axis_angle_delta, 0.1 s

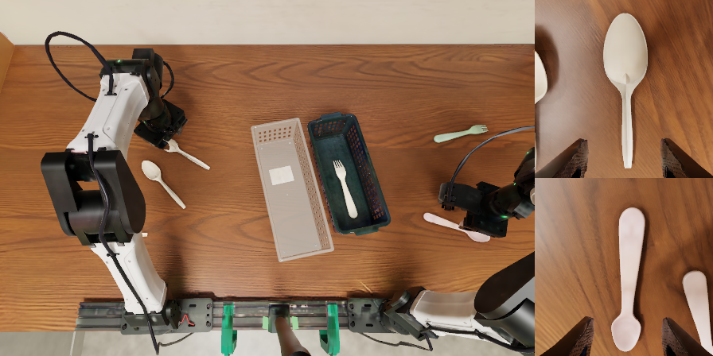R 210 -423 81, -2 1 -100, 94 -35 -2, 42. L 408 267 79, -1 0 -100, 84 -54 -1, 45. Camera 64 32 786, 33 0 -95, 0 -100 0

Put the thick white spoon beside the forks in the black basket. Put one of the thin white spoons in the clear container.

right position: 0.2 -0.5 -2.4; rotation: -0.37 -0.85 -0.38 0.9; gripper: 4.3
left position: -0.6 -0.6 -2.7; rotation: -0.72 -0.34 0.60 0.5; gripper: 4.6
